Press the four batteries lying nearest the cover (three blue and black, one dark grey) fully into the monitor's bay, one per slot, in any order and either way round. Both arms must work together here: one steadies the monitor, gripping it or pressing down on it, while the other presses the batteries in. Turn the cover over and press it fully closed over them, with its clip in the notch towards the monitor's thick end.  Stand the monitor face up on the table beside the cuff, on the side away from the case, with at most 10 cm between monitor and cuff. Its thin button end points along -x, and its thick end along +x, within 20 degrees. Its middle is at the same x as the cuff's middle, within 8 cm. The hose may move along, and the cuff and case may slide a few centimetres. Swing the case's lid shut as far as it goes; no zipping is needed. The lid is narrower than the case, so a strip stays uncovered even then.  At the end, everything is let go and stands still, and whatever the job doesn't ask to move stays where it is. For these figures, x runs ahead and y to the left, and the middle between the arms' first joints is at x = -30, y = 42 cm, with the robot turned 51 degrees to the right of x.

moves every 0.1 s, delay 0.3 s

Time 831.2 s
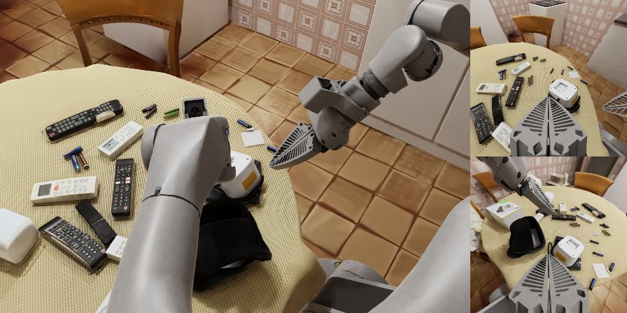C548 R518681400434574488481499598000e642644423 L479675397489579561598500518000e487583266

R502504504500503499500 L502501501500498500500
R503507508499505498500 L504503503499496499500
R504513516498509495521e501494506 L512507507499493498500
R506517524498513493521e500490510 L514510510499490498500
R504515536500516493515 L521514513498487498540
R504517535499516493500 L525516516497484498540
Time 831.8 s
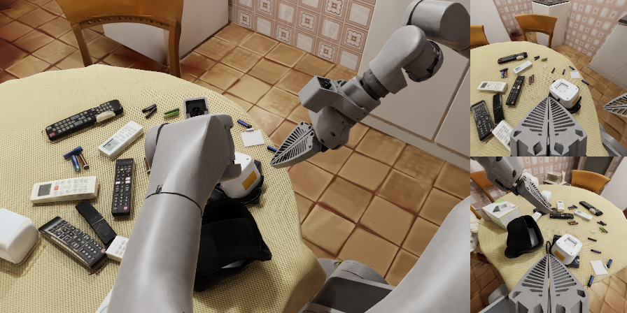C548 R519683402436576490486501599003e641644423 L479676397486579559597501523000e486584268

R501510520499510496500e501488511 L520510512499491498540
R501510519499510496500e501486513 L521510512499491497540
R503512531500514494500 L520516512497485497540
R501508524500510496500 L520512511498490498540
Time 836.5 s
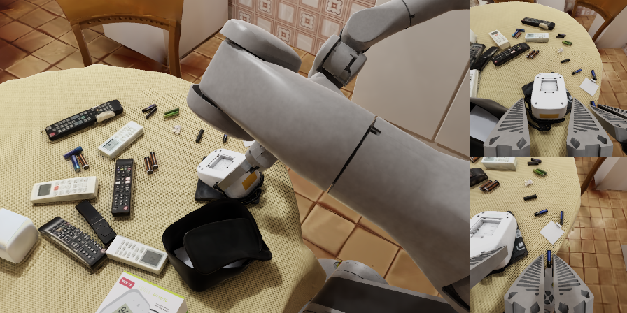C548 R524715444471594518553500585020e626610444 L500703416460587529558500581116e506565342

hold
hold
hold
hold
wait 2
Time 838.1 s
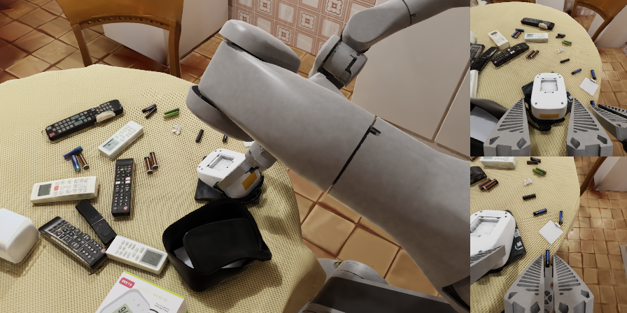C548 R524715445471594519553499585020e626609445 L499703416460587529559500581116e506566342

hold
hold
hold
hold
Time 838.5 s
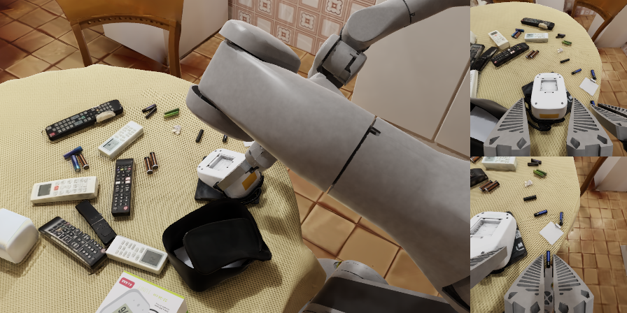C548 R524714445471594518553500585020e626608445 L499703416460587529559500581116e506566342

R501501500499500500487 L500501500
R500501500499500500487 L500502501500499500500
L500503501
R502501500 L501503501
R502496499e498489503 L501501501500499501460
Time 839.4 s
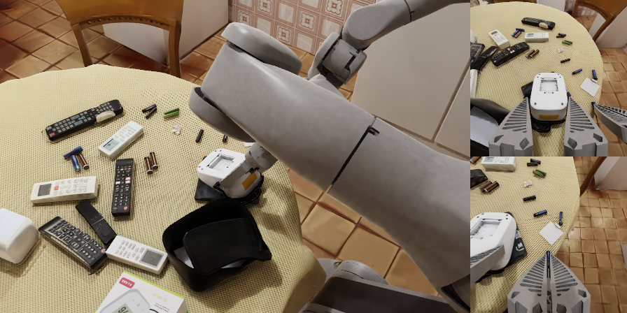C548 R524714445471594517553500585004e625606446 L499704416459587528558501582095e506567343

R483475494500482500500 L501500500500500500460
R481476496500481500500
R481476495500480500500
R482479495501480500500
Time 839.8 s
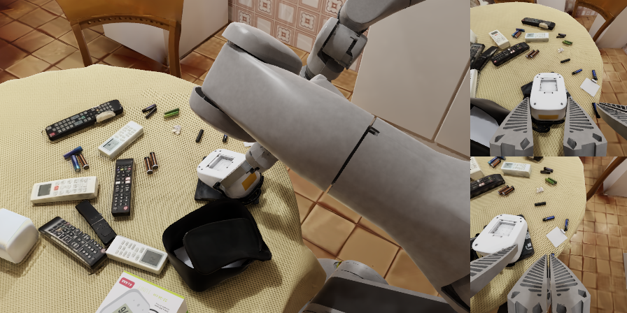C548 R521705442469594513541501591004e623600447 L499704416459586529558501582093e507567343

R482482494501481500500
R483490493500481500500
R483495493500480500500
R484498493500481500500
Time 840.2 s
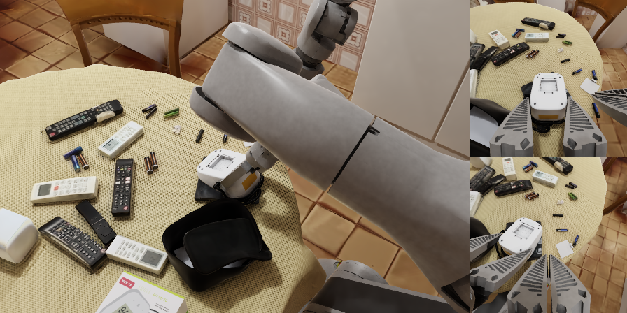C548 R513697440467594503514501599004e616595447 L499704417459586529558501582093e507567343

R484498492500481500500
R485500492500481499500
R483499492499481500500
R480498492500481500500
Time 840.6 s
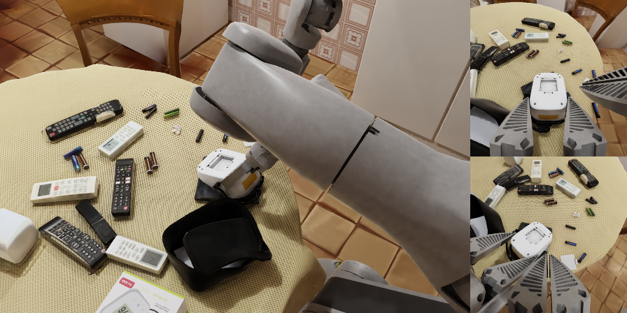C548 R506695437466594493485502599004e609593446 L499704417459586529558501582093e507567343

R480498493500481500500e478502491
R480499492500481501500e478505489
R483506490499481500500
R484508490499481500500
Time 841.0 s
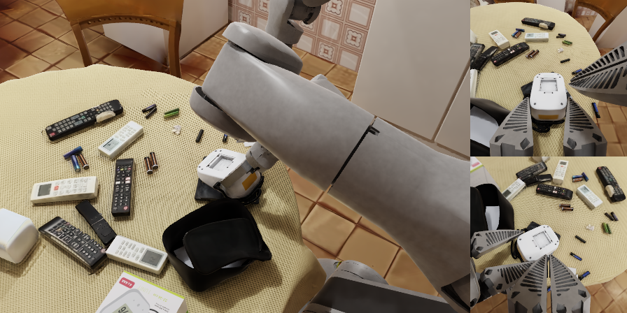C548 R499695434471594484459502591004e601591443 L499704417459586529558501582093e507567343

R484507490500483500500
R490507493500488500500
R492506494500490500500
R494506495500491499500
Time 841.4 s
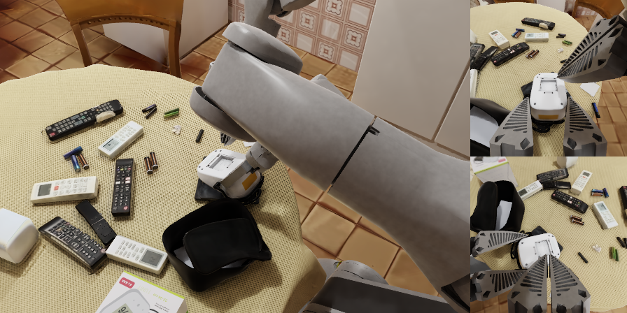C548 R492696431475594476436503577004e592593438 L499704417459586529558501582093e507567343

R495506495500492499500
R496506496500493499500
R497506497500494499500
R499505497500496500500
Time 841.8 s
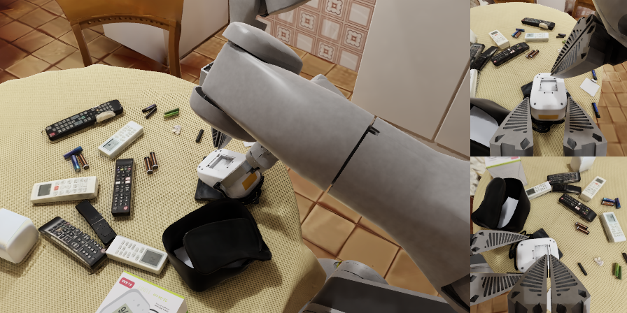C548 R488697429479594473426503567004e586596433 L499704417459586529558501582093e507567343

R500505497500497500500
R499505498500496499500
R498506498500495499500
R500506497500497500500
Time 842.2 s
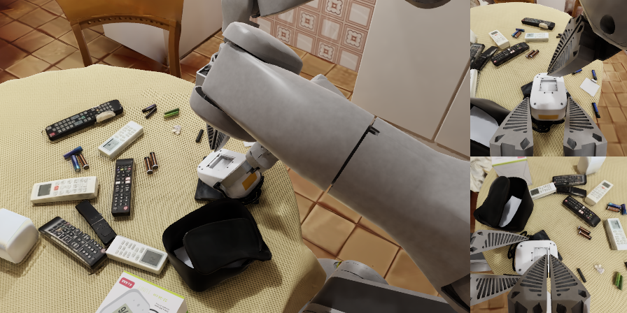C548 R486697428481594471422503562004e582598430 L499704417459586529558501582093e507567343

R502505498
R502503501
R502502502
R502502500
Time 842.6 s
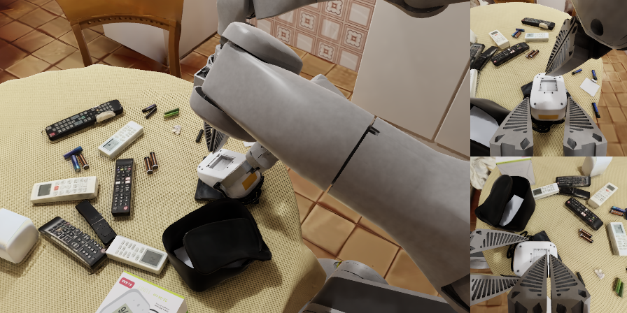C548 R485698427482594470419503558004e580601427 L499704417459586529558501582093e507567343

R502502500
R502502501
R502502501
hold
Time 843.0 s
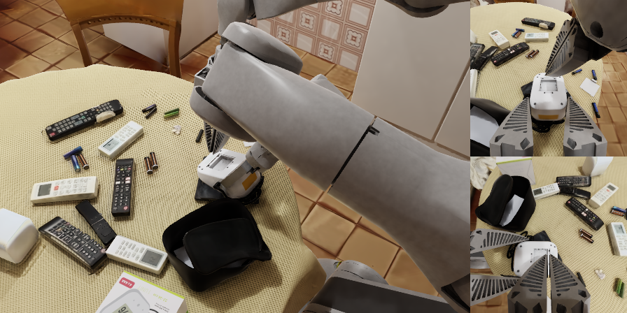C548 R485698427482594470419503558004e580601427 L499704417459586529558501582093e507567343

hold
hold
R503500501500503500500
R506499502500506500500
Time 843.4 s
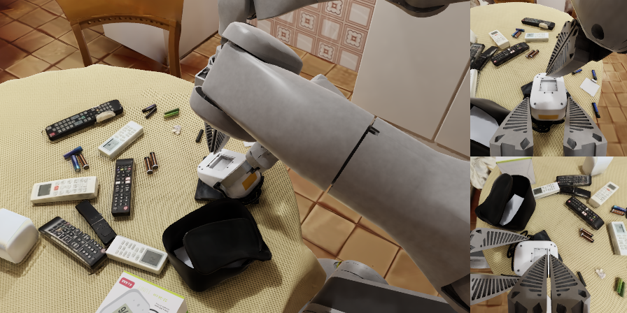C548 R486699427482594470419503558004e581600428 L499704417459586529558501582093e507567343

R510493505500512500517
R514490507500516500517
R517488508500519500510
R519488509500520501500
R520490509501520500500
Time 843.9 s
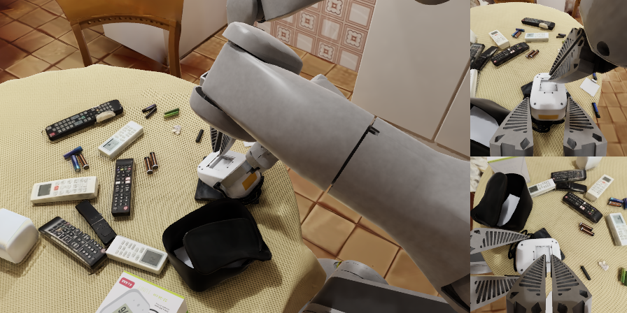C548 R489699428479594473426503568015e587597433 L499704417459586529558501582093e507567343

R520492509501519500500
R520494507500519500500
R521497507500519500500
R523501507500519499500e524516507
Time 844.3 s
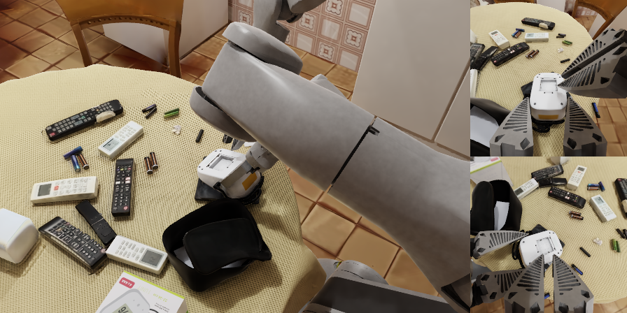C548 R497696431472594481448502586020e598593441 L499704417459586529558501582093e507567343

R524502506500519499500e523518505
R527507505499520499500
R525504505499519499500
R523504506500519499500
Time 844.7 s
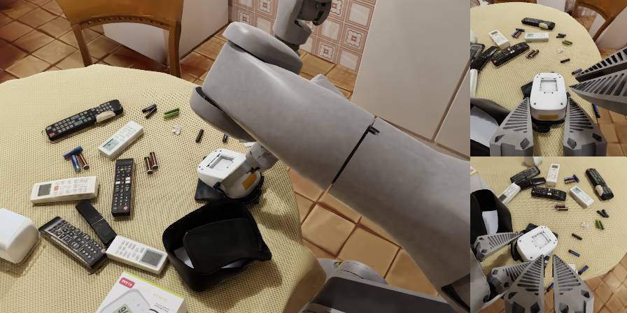C548 R503694434467594490474501597020e607595445 L499704417459586529558501582093e507567343

R521504506500519500500
R518508505500519501500
R518512506500520501500
R519517505500519500500
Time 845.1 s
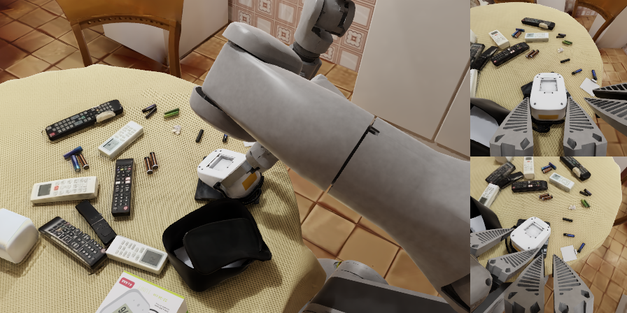C548 R513695437467594500502501600020e616600446 L499704417459586529558501582093e507567343

R518517504499517500500
R512513502499512500500
R510511501500510500500
R509510500500510500500
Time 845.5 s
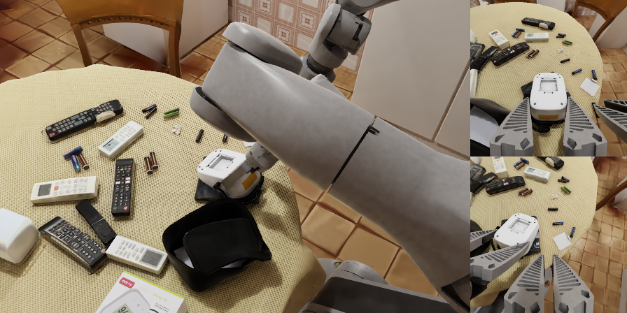C548 R521700440467594510528500596020e625604446 L499704417459586529558501582093e507567343

R509510499499509500500
R507508500499507501500e505495501
R506506500499505500500e504492502
R496495503500504502500
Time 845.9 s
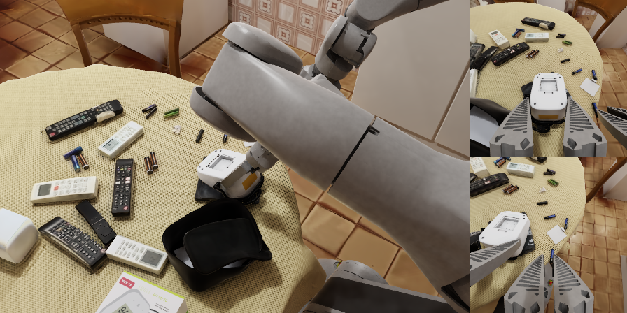C548 R525704441469594515542499591020e628607446 L499704417459586529558501582093e507567343

R498498502500504501500
R502502501500504500500
R503504500499504500500
R504504498499504500500e501492502
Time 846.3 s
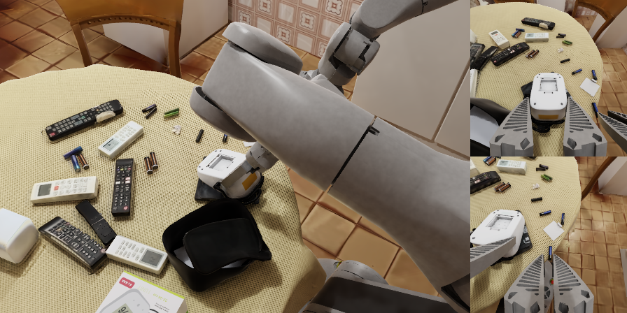C548 R527707442470594517548500588020e630606446 L499704417459586529558501582093e507567343

R503503499e500491502
R492493501
R494495500
R496497499
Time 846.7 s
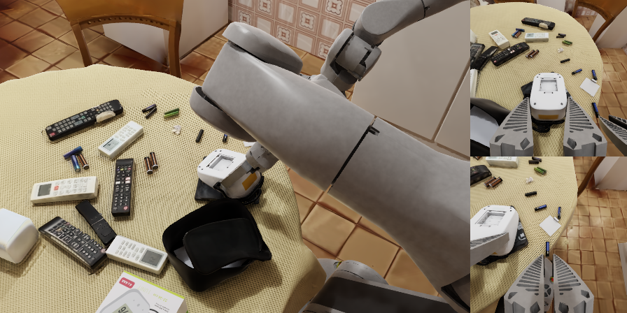C548 R530710442472594518552499585020e631605446 L499704417459586529558501582093e507567343

R496497499
R496497499
R498498499
hold
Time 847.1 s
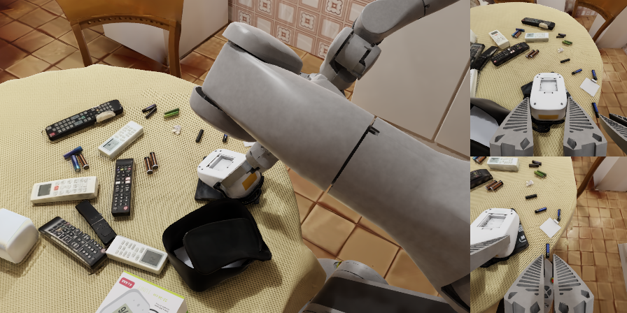C548 R529709442472594518552499585020e630604446 L499704417459586529558501582093e507567343

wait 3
R498501501
R497503502
R497504503
R498505502
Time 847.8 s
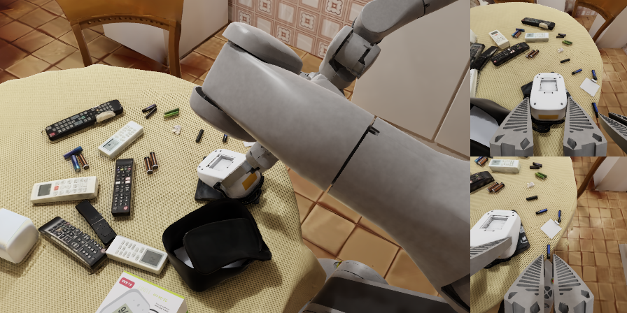C548 R528708442471594518552500585020e630604446 L499704417459586529558501582093e507567343

R498506502e495492502
R499507503e495491502
R493497506
R495500504
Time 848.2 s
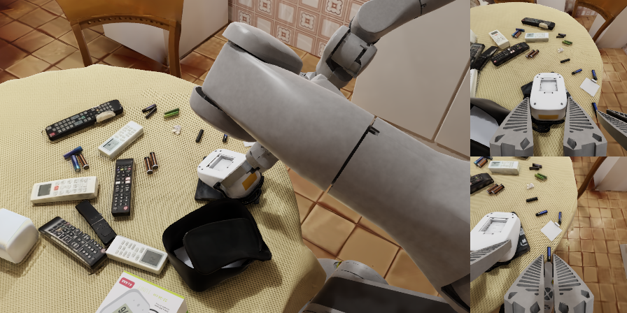C548 R528710442471594517553500585020e629604446 L499704417459586529558501582093e507567343

R497504502
R498505502
R499506502e496493501
R499507503e495492501
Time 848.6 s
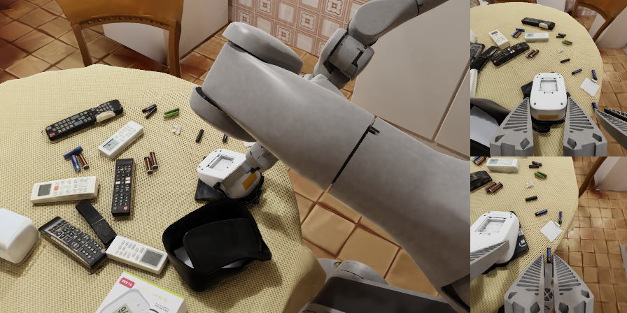C548 R526711443471594518553500585020e627602447 L499704417459586529558501582093e507567343

R492500505
R496501503
R499504502
R499506502
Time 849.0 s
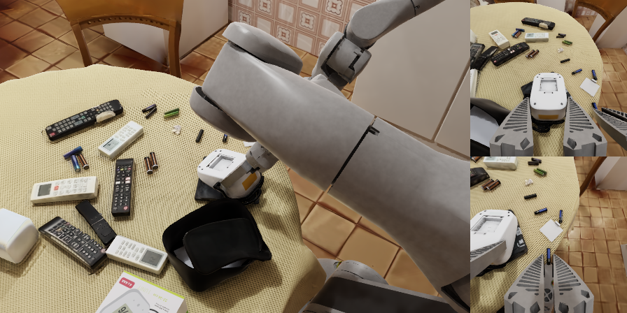C548 R526713444471594517552500585021e625601447 L499704417459586529558501582093e507567343

R500505501
R502505501e498494501
R502505501e498492501
R496499502
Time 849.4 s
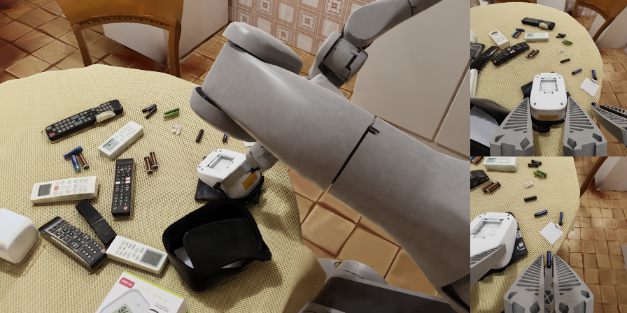C548 R524713444471594518553500585021e624600447 L499704417459586529558501582093e507567343

R497500502
R500502501
R501503501
R501504500
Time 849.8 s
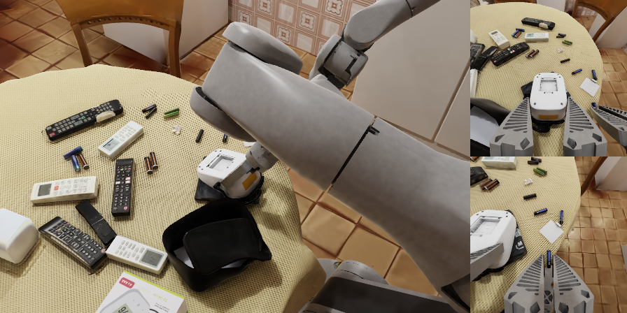C548 R525715444471594518552500585021e623599447 L499704417459586529558501582093e507567343

R501504501
R502504500e498495501
R502503500e499494501
R500500500
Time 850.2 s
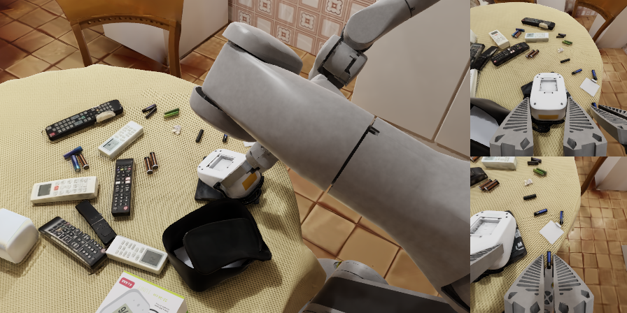C548 R524715444471594518553500585021e623599447 L499704417459586529558501582093e507567343

R500500500
hold
hold
hold
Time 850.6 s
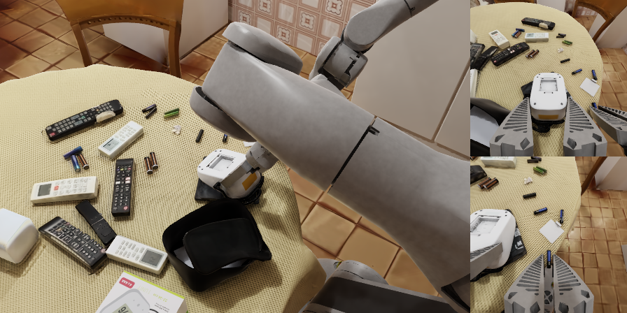C548 R525716444471594518553500585020e622598447 L499704417459586529558501582093e507567343

R501500501
R501499502
R500499502500500500487
R501500501500500500487
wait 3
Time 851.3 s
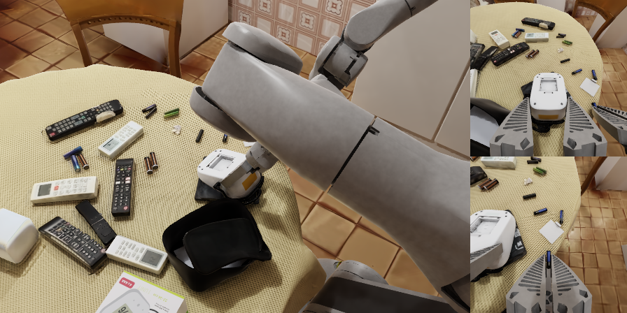C548 R525715444471594518553500585010e622598447 L500704417459586529558501582093e507567343

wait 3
R500496500
R500491500
R496482499500496500500
R492476497499493500500
R485473496499488501500
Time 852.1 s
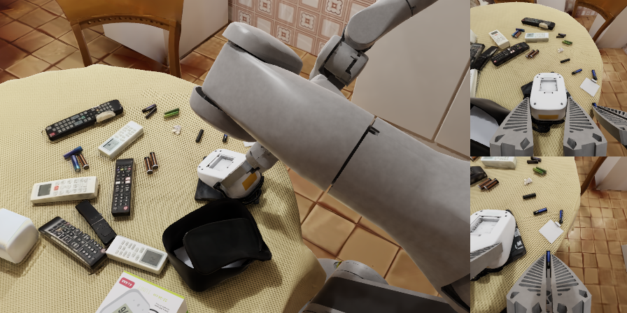C548 R525715444471594518552500585009e623597448 L500704417459586529558501582093e507567343

R482475495500484501500
R480475495501481500500
R479475494500481500500
R478478495500481501500
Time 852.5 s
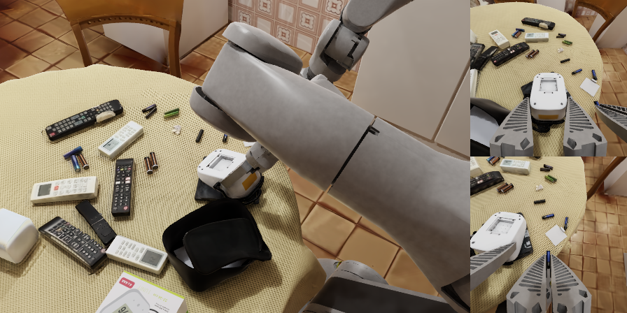C548 R522707442469594512540501591009e622592448 L500704417459586529558501582093e507567343

R479482494500481500500
R480488493500481500500
R480492493500481500500
R481497492500481500500
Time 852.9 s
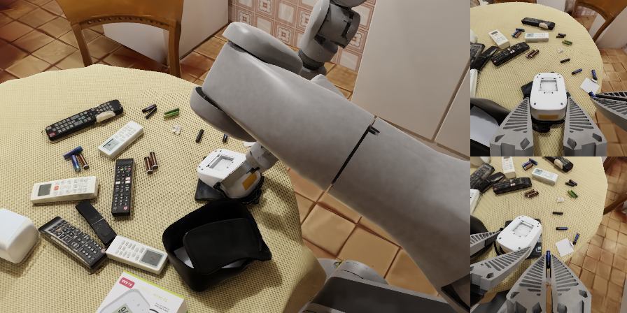C548 R514699440467594503513502599009e616587448 L500704417459586529558501582093e507567343

R479497491500481500500
R480498491499481500500
R481499491499481500500e480504493
R479498491499481501500e480506492
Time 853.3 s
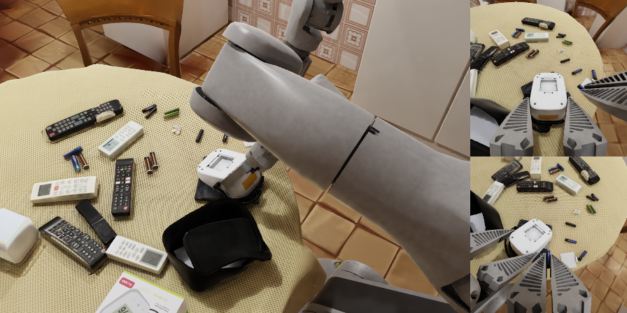C548 R507697437467594494485502599009e608585446 L500704417459586529558501582093e507567343

R480502488499481500500
R480504488499481500500
R479505487499481501500
R481506488499482501500
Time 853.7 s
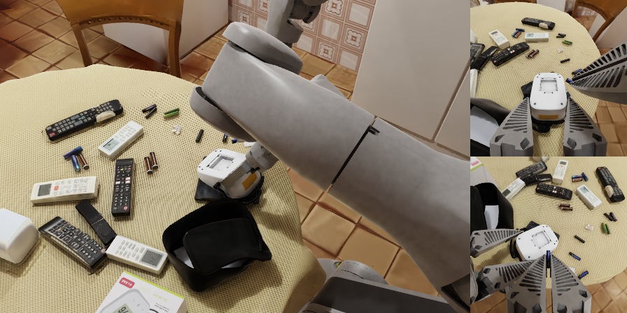C548 R500696435471594484459502591009e600586443 L500704417459586529558501582093e507567343

R483506489499483500500
R487506491499488500500
R489506491499490500500
R491505493499491500500
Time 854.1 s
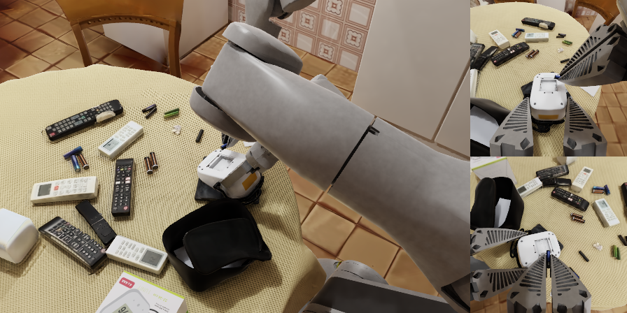C548 R493697431476594477436503577009e591588438 L500704417459586529558501582093e507567343

R492504493500492501500
R494505493500493500500
R495504494499494500500e491514489
R496504495499496500500
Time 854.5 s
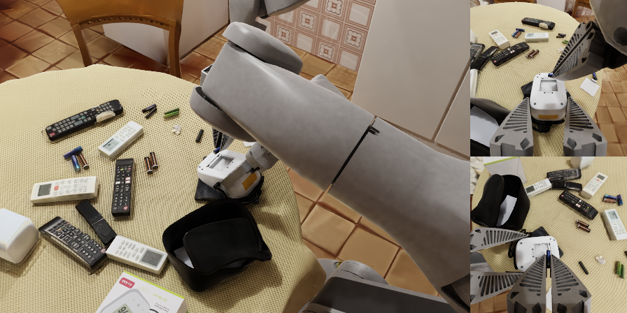C548 R489698430480594473426503568009e585593433 L500704417459586529558501582093e507567343

R496504494499496500500
R494503493499495501500
R494502493499495501500
R496502494
